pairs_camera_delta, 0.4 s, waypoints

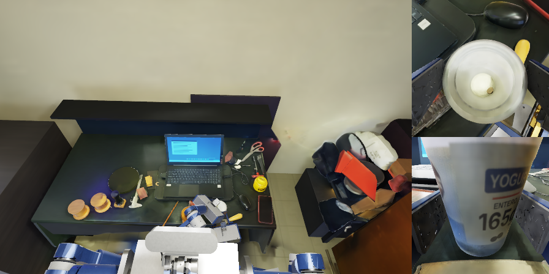R 77 433 1249, -17 -65 74, 99 -12 12, 61. L 74 385 1198, 47 22 86, 66 56 -51, 80. Camera 1245, 1 -68 -73

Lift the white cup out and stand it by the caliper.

R: position x=+0 y=+0 z=+0 rotation rx=+0.0 ry=+0.1 rz=-0.2 grip=-5 | L: position x=+0 y=-8 z=-9 rotation rx=+0.3 ry=+0.1 rz=-0.1 grip=-5
